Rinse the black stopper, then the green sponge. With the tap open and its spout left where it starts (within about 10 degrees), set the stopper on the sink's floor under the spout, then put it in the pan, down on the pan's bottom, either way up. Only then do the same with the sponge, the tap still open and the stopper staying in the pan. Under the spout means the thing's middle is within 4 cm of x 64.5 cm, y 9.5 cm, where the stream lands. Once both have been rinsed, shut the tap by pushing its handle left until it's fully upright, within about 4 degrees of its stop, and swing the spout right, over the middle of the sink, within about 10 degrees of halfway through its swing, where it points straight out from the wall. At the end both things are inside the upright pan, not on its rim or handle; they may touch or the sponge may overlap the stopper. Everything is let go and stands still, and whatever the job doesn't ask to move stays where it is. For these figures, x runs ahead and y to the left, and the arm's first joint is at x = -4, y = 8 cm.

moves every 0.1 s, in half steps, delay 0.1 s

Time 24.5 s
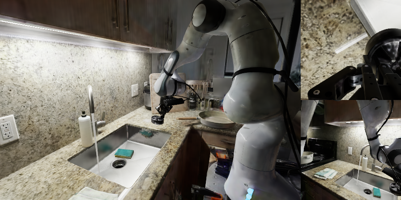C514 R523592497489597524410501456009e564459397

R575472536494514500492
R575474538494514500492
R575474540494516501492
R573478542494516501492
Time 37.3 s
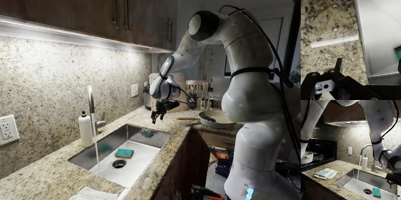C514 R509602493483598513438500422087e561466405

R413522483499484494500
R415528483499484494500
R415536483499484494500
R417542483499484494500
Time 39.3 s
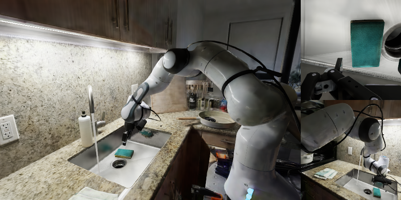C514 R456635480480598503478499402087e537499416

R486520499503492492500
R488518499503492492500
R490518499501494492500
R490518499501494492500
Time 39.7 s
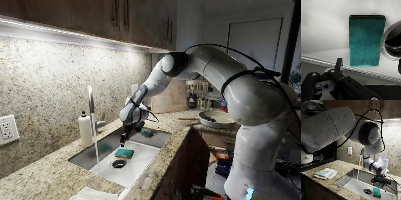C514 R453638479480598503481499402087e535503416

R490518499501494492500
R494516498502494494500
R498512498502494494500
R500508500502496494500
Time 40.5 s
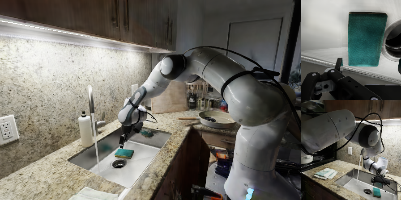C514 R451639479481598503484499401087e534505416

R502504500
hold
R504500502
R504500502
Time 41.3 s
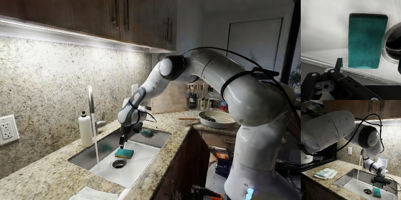C514 R452640479483598503484500401087e533506416

R502516500
R502532500
R502550502500502500500
R500560504
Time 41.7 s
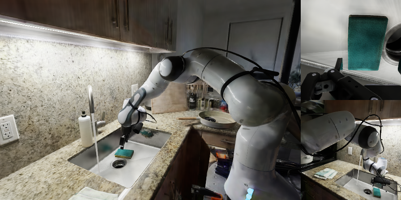C514 R452642479483599502484500401087e533507416

R498560506
R493544507
R491534509
R489528509504502504500
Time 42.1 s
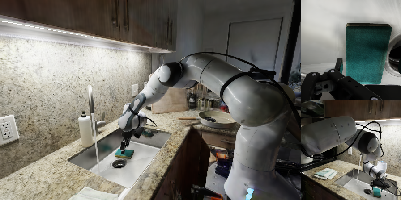C514 R454650478485599501484499401087e532513417

R489524509504502504500
R489524509504500504500
R491518509504500504500
R491518509504500504500
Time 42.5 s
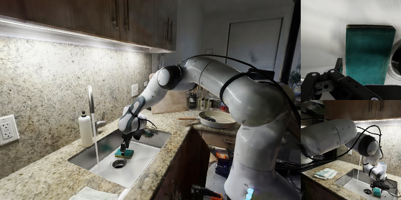C514 R453653478485599501483499401087e531516417

R493518507504500504500
R493520507504500504500
R493518507504500504500
R491512507504500504500
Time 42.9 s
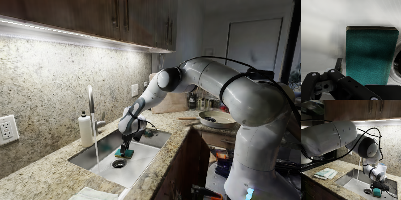C514 R453656478485599501483498401087e531519417

R491508507506500504500
R491504507506500504500
R494502505504500504500
R494502505504500504460
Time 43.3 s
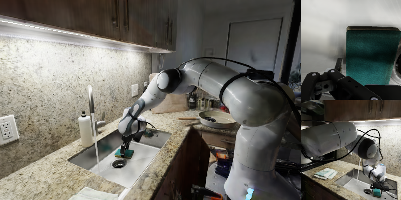C514 R453657479485599502483499401087e531520417

R496502504502500504460
R498502502502500502460
R500502502500500502460
R500502500500500502460
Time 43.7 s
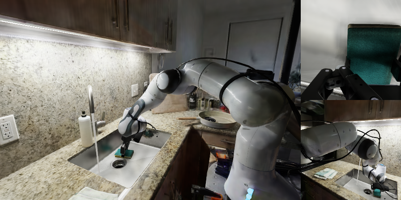C514 R452657479483599503483500401063e531520417

R502502500500500500460
R502502498500500500460
R502502498500500500460
hold
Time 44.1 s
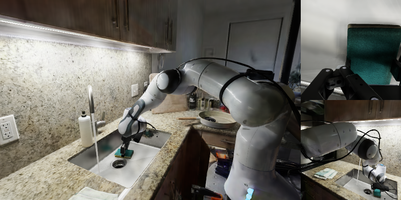C514 R452657479483598504483501401062e531520417

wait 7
R502484498
R502468498
R497454488
R492438475
R482444450
R472452427
R465466409
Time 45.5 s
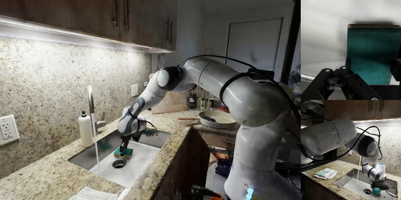C514 R450652476482598504483501401062e530516415

R466474403
R468476405
R471476413
R473474417
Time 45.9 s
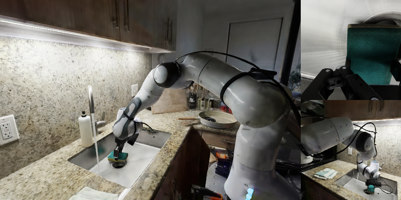C514 R443652461482598503484500401062e525512411

R475474420
R473474419
R473474419
R471474419
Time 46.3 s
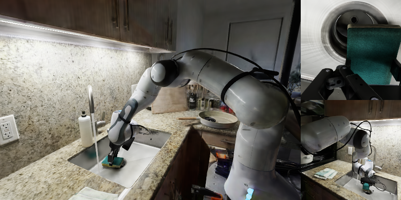C514 R438652450482598502484500401062e521510406

R471474419
R470474421
R472476423
R482476446
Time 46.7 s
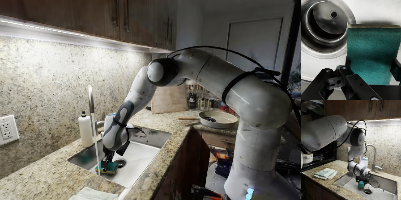C514 R432652436482598503484500401062e517508400

R484482454
R487486463
R487488467
R490496475
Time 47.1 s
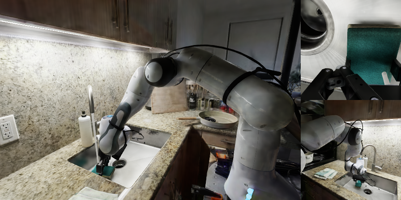C514 R430652430483598503484500401062e514508396

R493502483
R497506492
R496510498
R494512500
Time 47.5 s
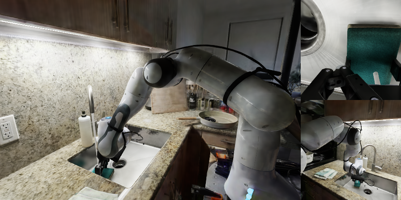C514 R429654427483599503484500401062e513508394

R492514499
R488514499
R486510501
R484504503
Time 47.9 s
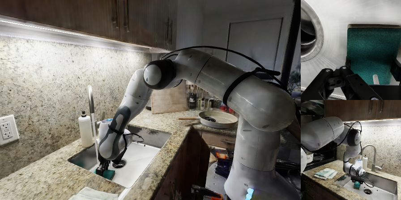C514 R431656427484599503484500401062e513510395

R484502503
R484500501
R484500501
R488500501500502500525
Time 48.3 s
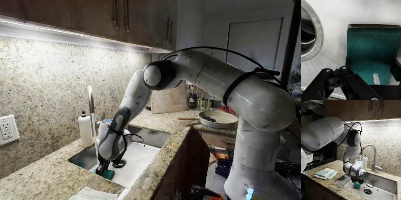C514 R430656427483599503484500401062e513510394

R492502499500502500525
R498502500498500500525
R500500500498500500518
R502498500498500500508
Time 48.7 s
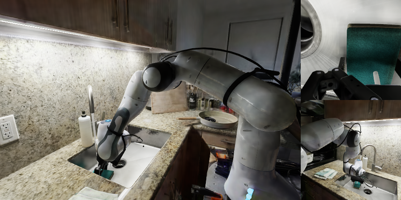C514 R428657427483598504483501401083e512511394

R502496500
R502496500
R502496498
R504496498
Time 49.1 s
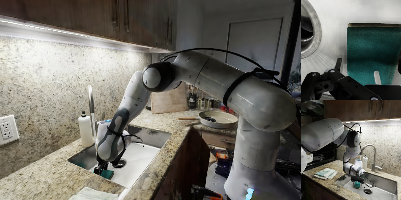C514 R428657427483598504482500402087e512512394

R504496498
R502496498
R502496498
R500496498
R500496498
R500496498
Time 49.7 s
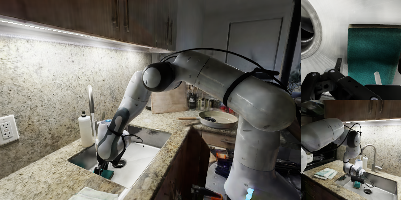C514 R428657427483598503483500401087e512512394

R500496498
R502496498
hold
hold
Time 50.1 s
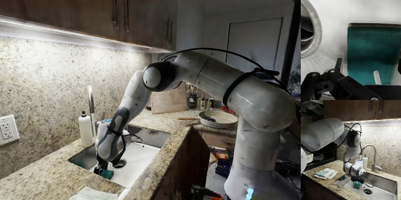C514 R428657427483598503483500401087e513511394

hold
hold
hold
hold
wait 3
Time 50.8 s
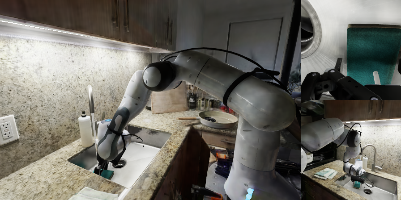C514 R429657427483598503483500401087e513511394

hold
hold
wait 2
R498500502500500500460
R498500502500500500460
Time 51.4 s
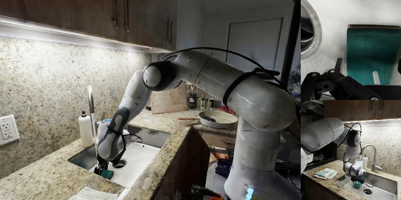C514 R429657427483599503483500401084e513511394

R498500502500500500460
R498500502500500500460
R498502500500500500460
R500504500500500500460
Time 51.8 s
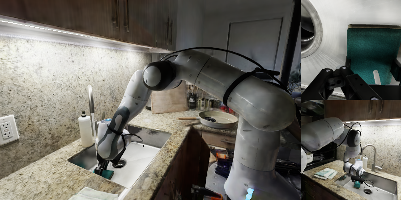C514 R429656427483598503483500401062e513511394

R500504500500500500460
R500504500500500500460
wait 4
R500486500
R500468500
R517436507500506500490
R535404515500512500490
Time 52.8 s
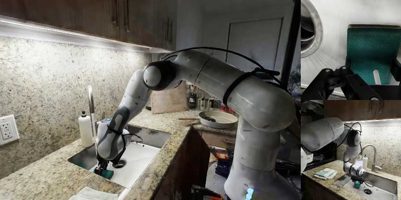C514 R428655427483598503483500401062e513509394

R564378525500520498490
R588362533500528498490
R603354535500534498490
R612354533500536498490
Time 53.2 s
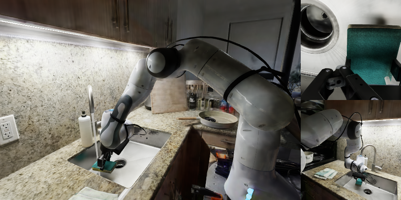C514 R436639434483598505473500404062e519495394

R614354530500536498490
R614356528500536498490
R607368521500534498490
R597380518500532498490
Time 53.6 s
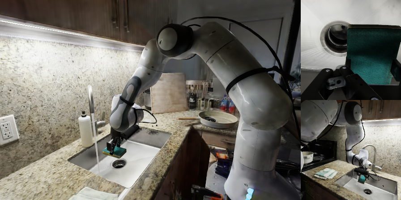C514 R450621441484598508458500409062e529477392

R587398517500528498490
R579410519498526500490
R576422524498526500490
R576430530500526500490
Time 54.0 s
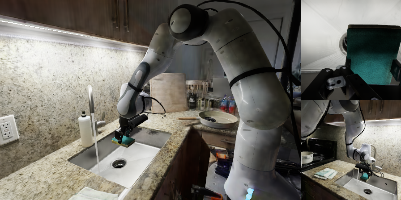C514 R462608445485599509448500414062e538466388

R577438539500526500490
R577444541500526500490
R577450545500526500490
R574456546500526500490
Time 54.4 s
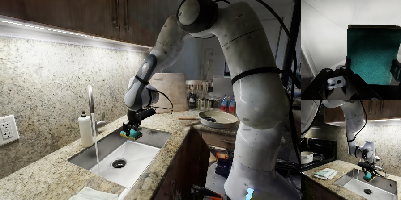C514 R473602452487599510439500421062e545461387

R574462550502526502490
R572468550502524502490
R572470552502524502490
R570470554502524502490
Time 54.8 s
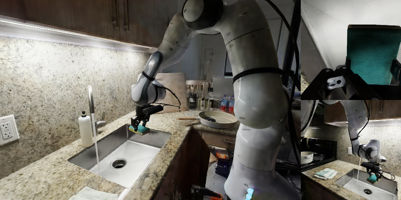C514 R484599459488599512432500427062e549459387

R570470556500522502490
R570470556500522502490
R570468556500520500490
R570468556502520500490
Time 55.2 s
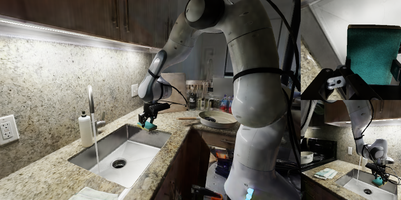C514 R495597468489599513424500435062e553458389

R567468558502518500490
R567470558502518502490
R567470560500518502490
R567470562500518502490
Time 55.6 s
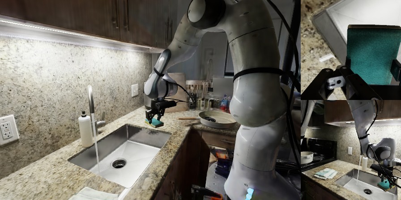C514 R508595477491599514417500444062e556457390

R565468566502518500490
R563468565502518500490
R563470565502518500490
R563470567500520502490
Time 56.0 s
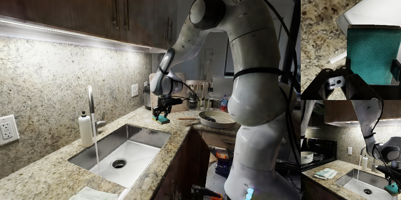C514 R519593486492599515412500453062e559457392

R562472569500520502490
R564474572502518500490
R564478572502518500490
R564482574502518500490
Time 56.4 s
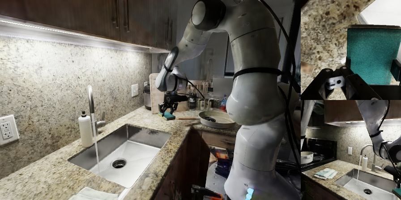C514 R531589494493599516407500462062e562457393

R564484576500518500490
R564484578500518500490
R564484580500518500490
R564486580502518500490
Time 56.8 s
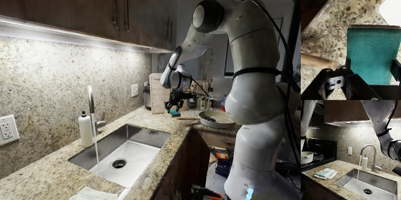C514 R540587501495599516405500470062e564458396

R566486578502518500490
R568488576502518498490
R570490574500518498490
R572490572500520498490
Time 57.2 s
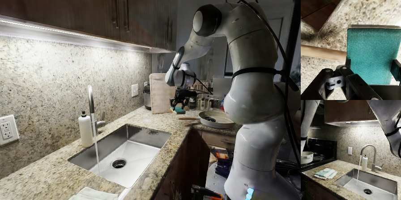C514 R551586510496599517402500479062e566460399

R575492568500520500490
R577492565502522500490
R579494559502522500490
R574496554500520498490
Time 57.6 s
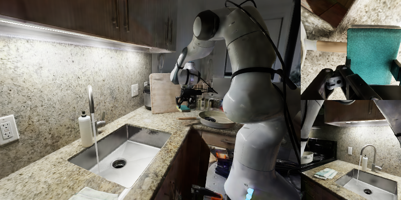C514 R564585517498599517401499489062e568462403

R556498545500516498490
R545498540500514498490
R537498535502512500490
R533498533502512500490
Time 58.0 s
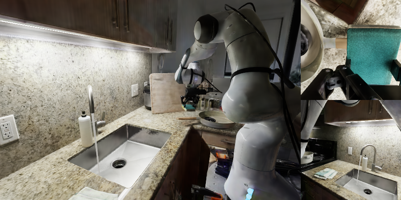C514 R574585521499599517400500495062e570464406

R532498529502512500490
R528496526500510498490
R520496524500508498490
R516496525500508498490
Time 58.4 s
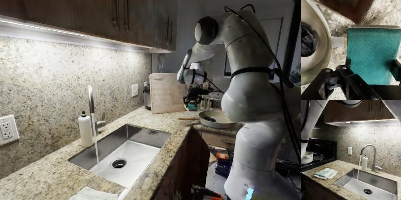C514 R578585522499599517400499499062e571465407

R516496525502508498490
R518496524502508498490
R520496524502510500490
R514496523502508500490
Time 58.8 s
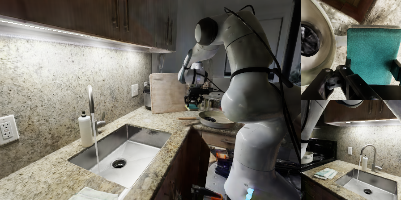C514 R580585523500599517400500500062e572465408

R510496521502506500490
R504496520
R501496518
R501496518
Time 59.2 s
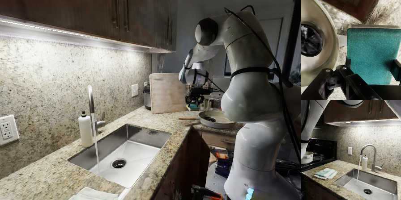C514 R582585523500599517400499502062e572466408

R501496518
R501498516
R501500512
R501500506
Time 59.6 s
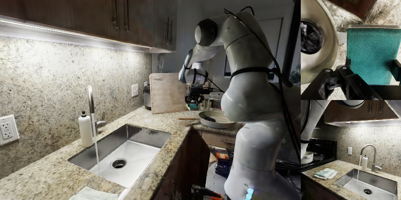C514 R582584526500598518400499503062e572466409

hold
hold
hold
hold
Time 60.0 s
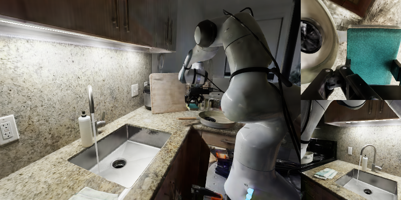C514 R582584526500598518400499504062e572467409

hold
R516502497
R532504497
R559508495
R577512494
R589516495
R591516497
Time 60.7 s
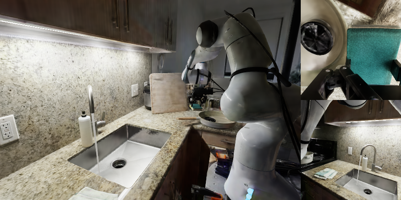C514 R591585526501598517400500506062e575467410

R586516499
R582516503502494500490
R580516505502494500490
R580518507502494502490
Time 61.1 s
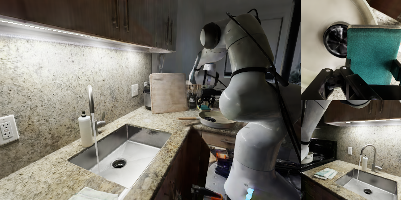C514 R606587524502599516400501506062e580468412

R580518507502494502490
R582518507502492502490
R582518507502492502490
R580516507502492502490
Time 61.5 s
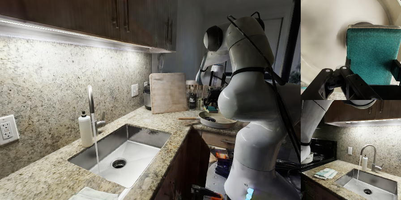C514 R620589524502599516400501506062e585471414

R580516507502494502490
R580516507502494502490
R578526508502494502490
R575536510502492502490
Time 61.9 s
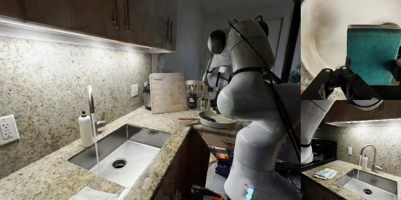C514 R634591523502599516400501506062e590474416

R559556511502492502490
R545570512502492502490
R525558512502494502490
R511558515504494502490
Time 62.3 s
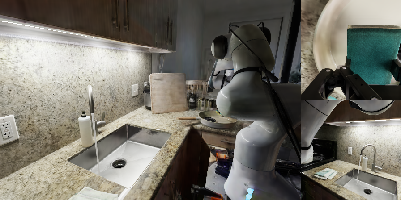C514 R644599522501599515400501506062e595478419

R502554518506494500490
R501550518506494500490
R501542516506494499490
R503536516508494499490
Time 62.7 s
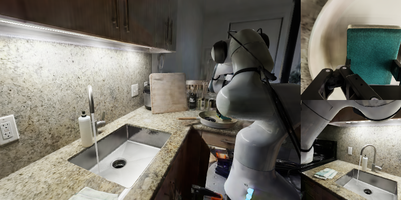C514 R644608522500599514400500505062e597484422

R503530516508494499490
R503526514508496499490
R505522512506496499490
R503520512506496499490
